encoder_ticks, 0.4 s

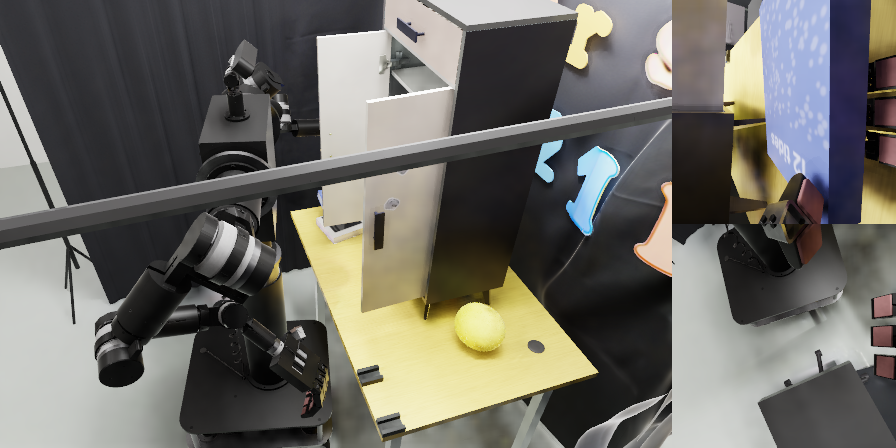R joints 51 -79 -106 -116 141 -42 -125, 157 -385 171, 33 69 -65, 7 -70 -71, 94, tips -32 88 163, 13 187 208, 9 213 185, 11 232 154. L joints 53 40 116 40 -53 -78 93, 481 686 83, 85 -4 -53, 48 48 74, 44, tips -27 -98 154, -21 -149 163, -30 -169 138, -32 -185 109. Torso joints 54. Base. Camera 233 -1326 1475, 5 78 -62, 100 -7 0
2624,1150,842,729,3654,1567,625,94,-32,88,163,13,187,208,9,213,185,11,232,154,2646,2500,3363,2499,1446,1162,3110,44,-27,-98,154,-21,-149,163,-30,-169,138,-32,-185,109,54,0,0,2048

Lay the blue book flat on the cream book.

2624,1150,842,729,3654,1567,625,94,-33,88,163,13,187,208,10,214,185,11,232,154,2662,2496,3348,2488,1411,1187,3141,41,-27,-98,154,-21,-149,163,-30,-168,137,-31,-183,108,54,0,0,2047
